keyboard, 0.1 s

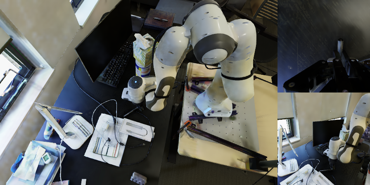R -1 996 392, 4 100 3, 56 0 -83, 8. Camera 1015, 0 89 45, 100 0 0

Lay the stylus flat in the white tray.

> r13 s6 e3 x8
